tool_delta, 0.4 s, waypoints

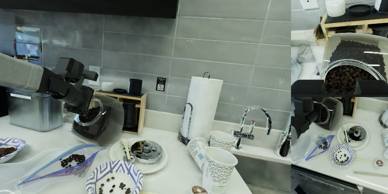R -223 207 542, 6 44 90, 99 11 -12, 13. Camera 342, 2 20 98, 99 -11 0

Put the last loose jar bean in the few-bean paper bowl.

R503509532490502502501
